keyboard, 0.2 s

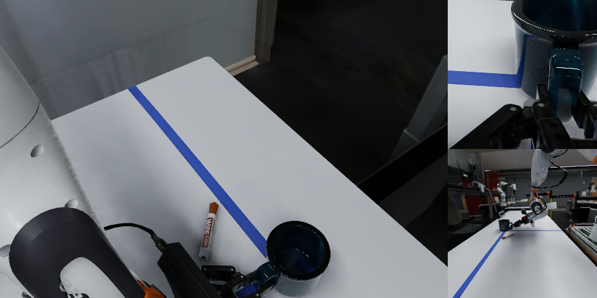R 61 632 252, 73 39 56, 61 -1 -79, 25. Camera 674, 0 76 66, 100 0 0

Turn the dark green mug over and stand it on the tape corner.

> x25
